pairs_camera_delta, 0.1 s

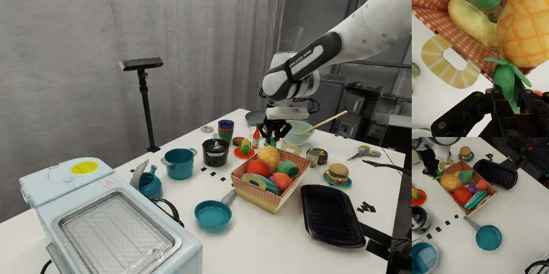R 261 26 931, -1 89 46, -100 0 -3, 20. Camera 563, 1 -89 -46

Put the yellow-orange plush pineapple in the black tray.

position x=+1 y=+0 z=-2 rotation rx=-0.1 ry=+0.0 rz=-0.1 grip=-20
